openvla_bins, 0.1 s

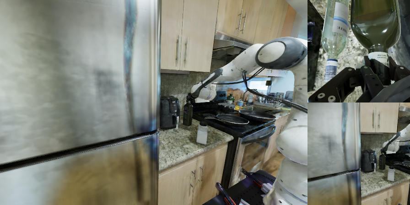R 366 -16 1008, -22 48 85, -96 6 -28, 30. Camera 484, 0 -98 -21

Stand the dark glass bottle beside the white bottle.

124 131 117 128 126 128 0
